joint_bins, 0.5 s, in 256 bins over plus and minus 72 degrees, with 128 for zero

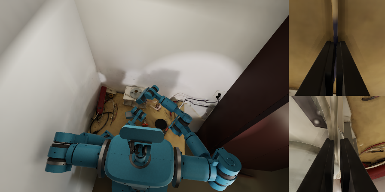R joints 160 -112 26 44 56 -68 -7, 585 88 127, 21 45 -87, -91 42 0, 5. L joints -106 -113 -60 87 -156 100 138, 464 110 16, 29 8 -95, -23 97 1, 2. Camera -153 -16 1260, 57 4 -82, 10 -99 3

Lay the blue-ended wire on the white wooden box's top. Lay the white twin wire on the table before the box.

129 129 129 132 128 125 130 0 127 125 122 149 138 146 122 0
